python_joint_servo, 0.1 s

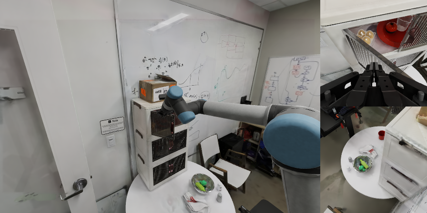R joints -171 -71 78 -139 -106 17, 739 185 774, 68 -17 -71, -24 -97 0, 1. Camera 33 616 1107, 83 -47 -31, -50 -87 -1
arm.servo_j([-2.982, -1.241, 1.356, -2.419, -1.852, 0.298])
arm.gripper.move(0.001)

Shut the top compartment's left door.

arm.servo_j([-3.030, -1.255, 1.378, -2.455, -1.800, 0.231])
arm.gripper.move(0.000)
